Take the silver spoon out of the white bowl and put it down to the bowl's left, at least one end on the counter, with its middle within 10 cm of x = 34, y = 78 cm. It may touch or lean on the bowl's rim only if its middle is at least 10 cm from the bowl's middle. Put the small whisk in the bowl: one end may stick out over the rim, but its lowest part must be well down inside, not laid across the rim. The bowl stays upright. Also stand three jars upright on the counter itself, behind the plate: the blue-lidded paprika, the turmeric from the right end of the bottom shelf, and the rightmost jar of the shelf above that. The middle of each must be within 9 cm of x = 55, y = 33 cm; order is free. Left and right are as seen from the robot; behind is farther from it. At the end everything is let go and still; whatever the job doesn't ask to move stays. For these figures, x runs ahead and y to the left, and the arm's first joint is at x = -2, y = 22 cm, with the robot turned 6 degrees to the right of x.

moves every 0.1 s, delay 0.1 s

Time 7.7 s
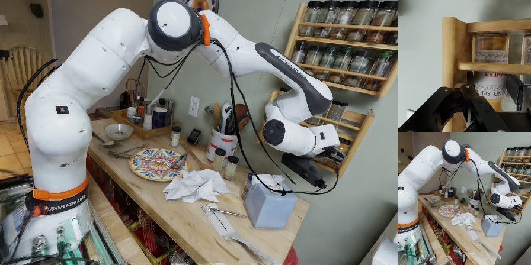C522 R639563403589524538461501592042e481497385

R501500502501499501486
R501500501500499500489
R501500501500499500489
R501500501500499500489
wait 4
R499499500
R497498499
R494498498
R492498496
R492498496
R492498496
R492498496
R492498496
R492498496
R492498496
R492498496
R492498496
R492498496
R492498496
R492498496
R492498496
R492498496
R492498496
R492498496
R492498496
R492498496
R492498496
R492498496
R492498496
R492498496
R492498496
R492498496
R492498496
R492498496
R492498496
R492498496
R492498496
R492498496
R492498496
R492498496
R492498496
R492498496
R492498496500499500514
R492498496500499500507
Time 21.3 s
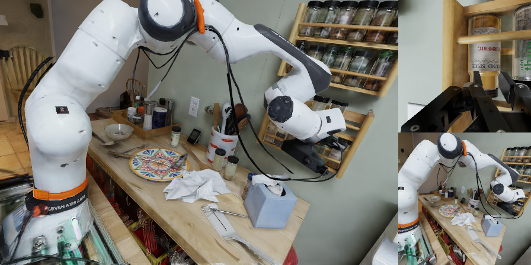C522 R634555402586534537460500592029e477492382

R504511501501500496516
R504517501502500494513
R503522503502499493500
R500521505501499496500
R501520504500499497500
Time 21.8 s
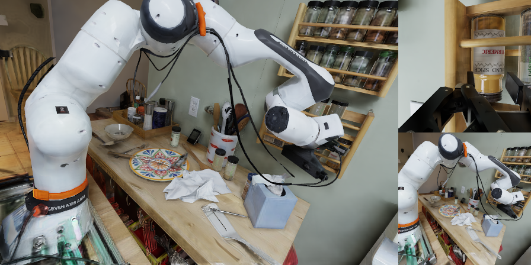C522 R636558401589527538461499592044e478493382

R502517505500499497500
R502512503
R503511504
R504510504
R505508504
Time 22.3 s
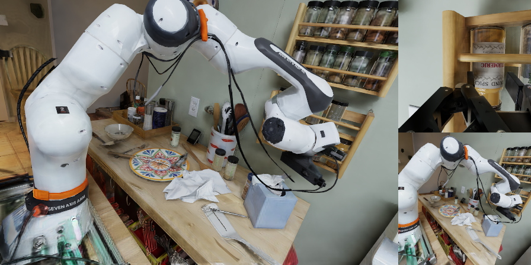C522 R637561402589524539460499592044e480495384

R507508505
R510507506
R510507507
R509507506
R507507505
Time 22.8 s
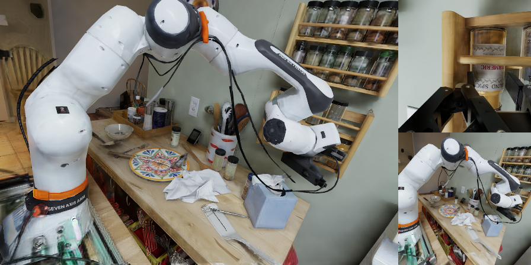C522 R638561403589524539460501591044e481496384

R506507504
R505507504
R504507503
R503506502
R502504502
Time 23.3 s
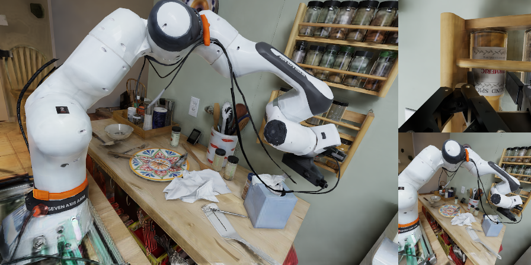C522 R639562403589524539459501591044e481497385

R502503501
R501503501
R501503501
R501502501
R501502501
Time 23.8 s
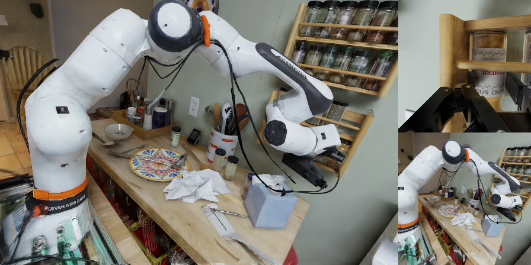C522 R639562404589524539460500591044e482497385

R501502501
R501502500
hold
hold
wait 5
R500501500500500501484
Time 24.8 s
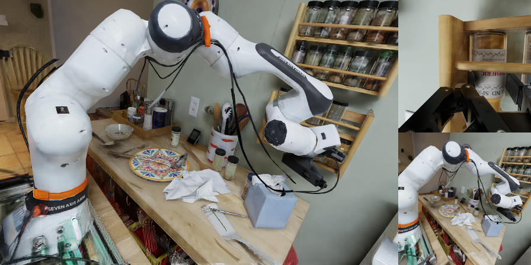C522 R639562404589524539460500592044e482498385

R500501500500500501484
R500501500500500501486
R500501500499500500486
R500501500499500500486
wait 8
R497501500
R494500499
R493500499
R491499497
R488499495
R487500495
R487500495
R487500495
R487500495
R487500495
R487500495
R487500495
R487500495
R487500495
R487500495
R487500495
R487500495
R487500495
R487500495
R487500495
R487500495
R487500495
R487500495
R487500495
R483498493
R479497491
R479497491
R478497491
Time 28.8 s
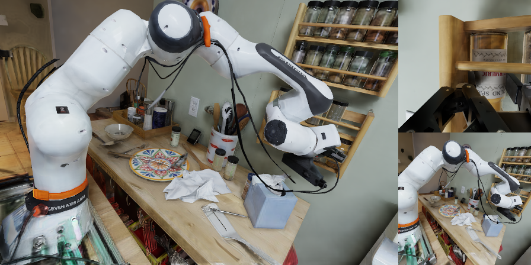C522 R639562404589524539460499592042e482497385

R479497491
R481497492
R486498494
R490499496
R491499496
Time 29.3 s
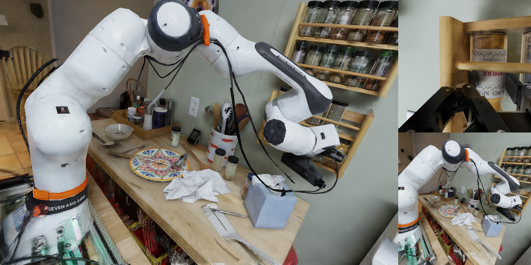C522 R638562403589524539460500592042e481497385

R491499496
R491499496
R491499496
R491499496
R491499496
R491499496
R493499497
R496499498
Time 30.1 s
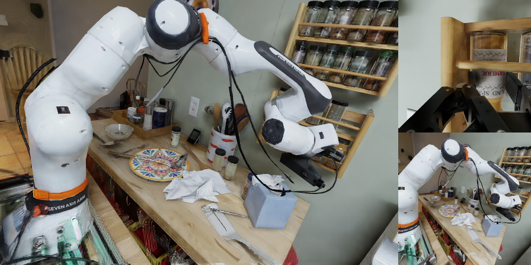C522 R637562402589525538460501592042e480496385

hold
hold
hold
hold
hold
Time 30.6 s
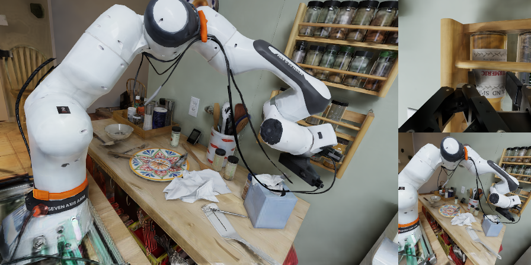C522 R636562402589525539460500592042e479495384

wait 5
R502499500501500500514
R502499500501500500505
R502499500501500500505
R501500503
R500501503
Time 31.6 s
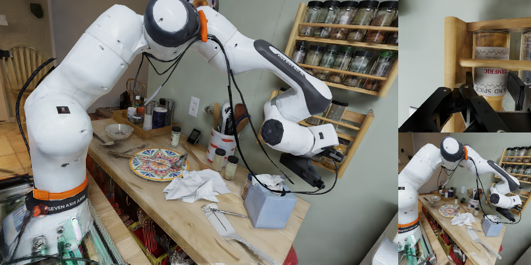C522 R636562402589524539460500592047e480495384

R500502503
R500502502
R500502502
R500496501499500504500
R500491501498500506500
R500486501496500508500
R500481501495500509500
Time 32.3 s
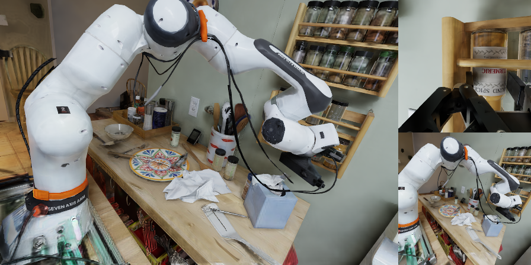C522 R636561402588528539460499591047e479495384

R503480503496501507500
R506482504497501505500
R506489504498501503500
R505495502
R504497500
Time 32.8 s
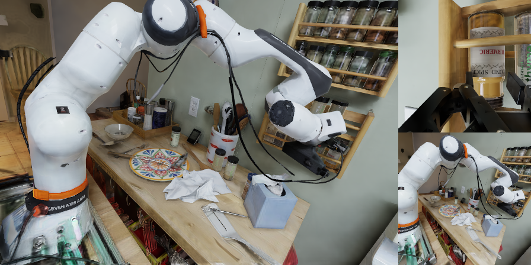C522 R636557403586533538460499592047e479494383

R504497499
R504497499
R504497499
R503498499
R503499499
